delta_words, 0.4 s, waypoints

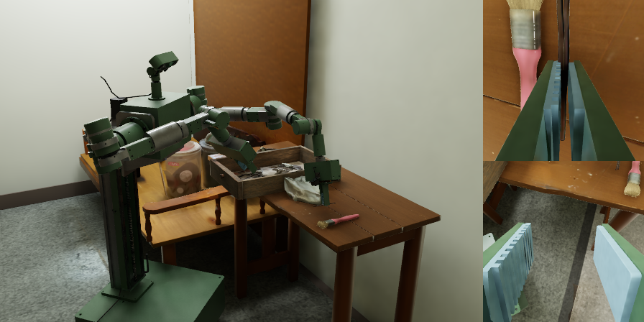R 24 568 1496, 47 77 44, 69 0 -73, 39. L 310 742 1594, 11 92 -36, -50 37 79, 5. Camera 804, 0 34 94, 100 0 0

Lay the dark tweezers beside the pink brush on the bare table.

R right 0 close 1 L right 39 down 10 near 6 tipaway 1 cw 1 tipright 7 close 5
